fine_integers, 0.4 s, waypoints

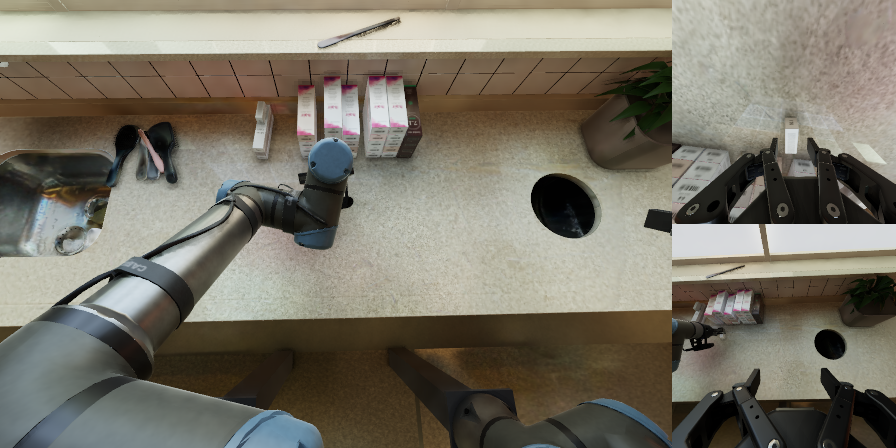R 374 -370 439, 52 1 -86, -1 -100 -2, 88. L 627 55 43, 34 7 -94, -19 98 0, 48. Camera 289 40 728, 28 -2 -96, -2 -100 1
37410,-36987,43864,-30136,284,-8411,8759,62709,5530,4327,-2628,27821,482,4805

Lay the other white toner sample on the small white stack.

37411,-36986,43863,-30136,283,-8410,8760,63174,5555,2460,-2626,27830,471,3247
